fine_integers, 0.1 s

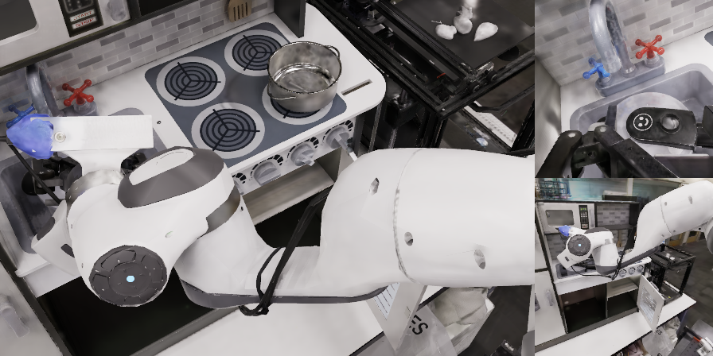R 746 270 623, 83 -29 -48, -45 -86 -26, 78. Camera 163 470 1344, 43 -40 -81, -68 -73 0
74621,26966,62284,25490,-8371,15910,7849

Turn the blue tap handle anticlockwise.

76635,28371,61226,24828,-4633,17743,7886
